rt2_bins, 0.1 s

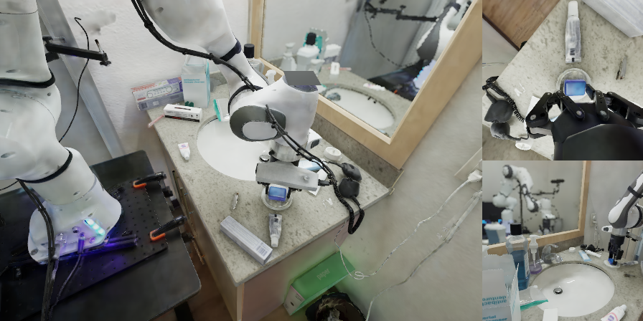R 483 -210 27, 0 0 -100, -73 69 0, 60. Camera 167 -515 572, 37 61 -70, 86 -51 2

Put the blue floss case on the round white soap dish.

0 128 128 128 128 128 128 46
